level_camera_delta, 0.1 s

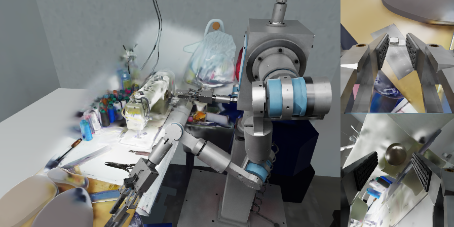R 49 630 1283, -96 1 28, 16 84 52, 55. L -196 706 490, -58 74 -35, -52 -1 85, 27. Camera 754, 0 52 86, 100 1 0

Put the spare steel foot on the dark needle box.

R501502500500500500499 L501500499500500500473
